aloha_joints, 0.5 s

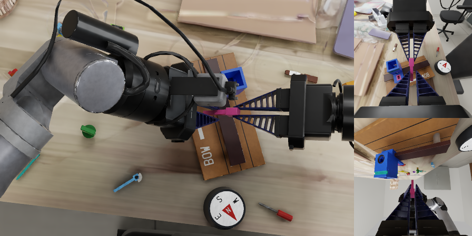R joints -19 -37 32 -106 -92 55 22, 269 45 154, 0 87 -49, -100 -1 0, 13. L joints -10 51 -19 -115 91 64 154, 265 83 139, 0 -80 -61, -100 -1 1, 17. Camera 126 220 847, 17 -10 -98, 9 -99 12
[-0.169, 0.890, -0.336, -2.005, 1.582, 1.116, 2.693, 0.17, -0.330, -0.643, 0.561, -1.854, -1.599, 0.959, 0.376, 0.12]

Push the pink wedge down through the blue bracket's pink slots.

[-0.101, 0.823, -0.128, -2.039, 1.578, 1.308, 2.695, 0.16, -0.330, -0.644, 0.563, -1.852, -1.599, 0.962, 0.375, 0.00]
